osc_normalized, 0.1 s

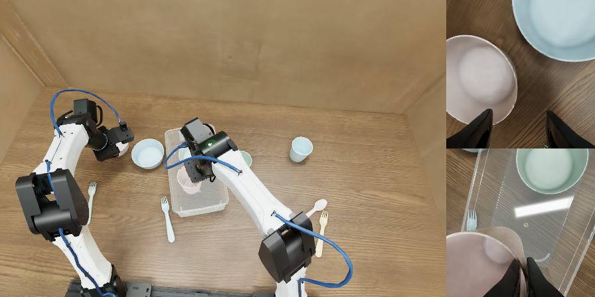R 342 34 183, 17 20 -96, 53 -84 -8, 6. L 437 356 97, 24 -3 -97, -80 -57 -18, 44. Camera 19 -40 924, 48 1 -88, 7 -100 2

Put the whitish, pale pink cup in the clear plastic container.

[0.000, -0.002, -0.137, -0.006, 0.005, 0.001, 1.00, 0.018, 0.000, -0.077, 0.000, 0.000, 0.000, 0.02]
